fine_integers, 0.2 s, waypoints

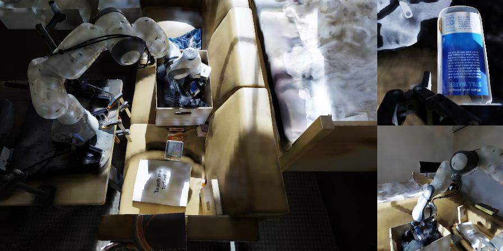R 574 346 -111, 13 23 -97, -46 88 15, 88. Camera 508 -536 1063, 1 46 -89, 100 -2 0
57432,34616,-11097,-6791,28707,2888,8780

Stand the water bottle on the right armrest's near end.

58376,34992,-12172,-6766,28425,2750,8371
